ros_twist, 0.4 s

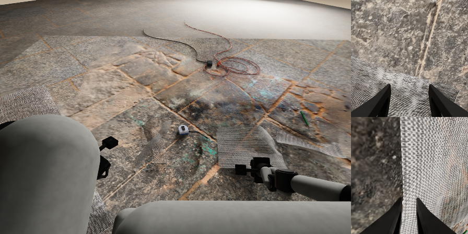R 448 -302 34, 58 -1 -82, 82 -2 58, 17. L 371 335 132, 7 -5 -100, -54 -84 0, 45. Base. Camera 62 62 755, 70 -1 -72, 0 -100 2

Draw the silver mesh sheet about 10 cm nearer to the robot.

right_twist: {linear: {x: -0.024, y: 0.009, z: -0.017}, angular: {x: 0.01, y: 0.06, z: 0.01}}
right_gripper: {position: 0.045}
left_twist: {linear: {x: 0.000, y: 0.000, z: 0.000}, angular: {x: 0.00, y: 0.00, z: 0.00}}
left_gripper: {position: 0.046}
cmd_vel: {linear: {x: 0.000, y: 0.000}, angular: {z: 0.000}}
